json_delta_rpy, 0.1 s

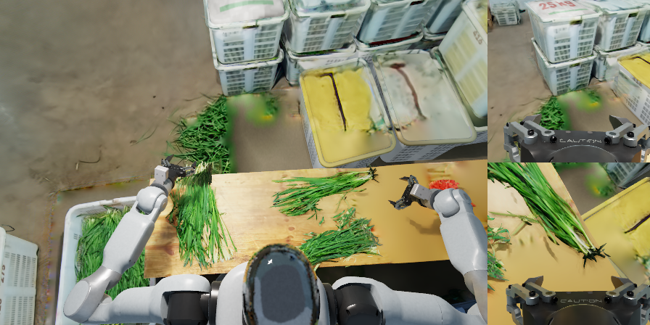R 438 -551 136, 46 18 -87, 82 -46 33, 101. L 550 334 202, 81 -21 -55, -26 -97 -2, 101. Camera 22 51 1371, 40 3 -92, 2 -100 -2

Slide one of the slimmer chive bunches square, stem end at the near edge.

{"right": {"position": {"x": 8.1, "y": 3.4, "z": 3.0}, "rotation": {"roll": -2.4, "pitch": 2.4, "yaw": 3.6}}}
